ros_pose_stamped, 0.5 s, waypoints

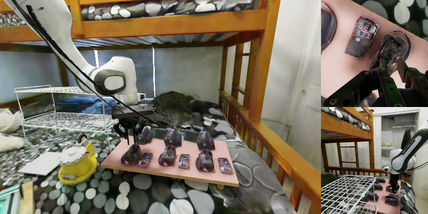R 479 97 169, 3 0 -100, -91 40 -3, 22. Camera 217 -471 509, 57 77 -30, 80 -60 -2
pose: {position: {x: 0.4794, y: 0.0967, z: 0.1687}, orientation: {x: -0.546, y: 0.838, z: -0.009, w: 0.010}}
gripper: {position: 0.0221}

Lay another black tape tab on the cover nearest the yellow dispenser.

pose: {position: {x: 0.3879, y: 0.1554, z: 0.1869}, orientation: {x: -0.826, y: 0.561, z: -0.032, w: 0.041}}
gripper: {position: 0.0340}
